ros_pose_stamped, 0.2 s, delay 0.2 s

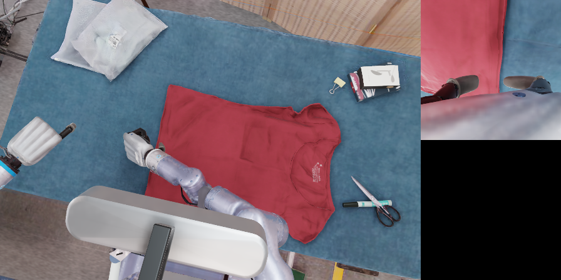R 400 184 56, 35 -27 -90, -3 95 -30, 34, tips -8 98 122, -20 131 142, -22 84 85, -39 81 76, -54 84 60. L 331 418 183, 19 -3 -98, 80 -57 17, 98, tips 9 76 142, 17 166 139, 25 83 89, 39 87 72, 55 87 60. Camera 229 -31 1093, 21 5 -98, 23 -97 0
right_pose: {position: {x: 0.4004, y: 0.1845, z: 0.0557}, orientation: {x: -0.039, y: 0.973, z: -0.147, w: 0.173}}
right_gripper: {position: 0.0339}
right_thumb: {thumb_x: -0.0077, thumb_y: 0.0985, thumb_z: 0.1225}
right_index: {index_x: -0.0200, index_y: 0.1307, index_z: 0.1416}
right_middle: {middle_x: -0.0220, middle_y: 0.0839, middle_z: 0.0849}
right_ring: {ring_x: -0.0392, ring_y: 0.0813, ring_z: 0.0762}
right_little: {little_x: -0.0544, little_y: 0.0839, little_z: 0.0602}
left_pose: {position: {x: 0.3312, y: 0.4178, z: 0.1835}, orientation: {x: 0.882, y: 0.461, z: 0.078, w: 0.057}}
left_gripper: {position: 0.0985}
left_thumb: {thumb_x: 0.0094, thumb_y: 0.0759, thumb_z: 0.1423}
left_index: {index_x: 0.0171, index_y: 0.1657, index_z: 0.1394}
left_middle: {middle_x: 0.0255, middle_y: 0.0835, middle_z: 0.0886}
left_ring: {ring_x: 0.0388, ring_y: 0.0866, ring_z: 0.0720}
left_little: {little_x: 0.0552, little_y: 0.0874, little_z: 0.0603}

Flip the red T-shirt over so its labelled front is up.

right_pose: {position: {x: 0.4003, y: 0.1521, z: 0.1302}, orientation: {x: -0.013, y: 0.976, z: -0.129, w: 0.174}}
right_gripper: {position: 0.0529}
right_thumb: {thumb_x: -0.0087, thumb_y: 0.0960, thumb_z: 0.1263}
right_index: {index_x: -0.0198, index_y: 0.1364, index_z: 0.1424}
left_pose: {position: {x: 0.3312, y: 0.4175, z: 0.1832}, orientation: {x: 0.882, y: 0.462, z: 0.079, w: 0.057}}
left_gripper: {position: 0.1043}
left_thumb: {thumb_x: 0.0094, thumb_y: 0.0765, thumb_z: 0.1420}
left_index: {index_x: 0.0172, index_y: 0.1653, index_z: 0.1395}
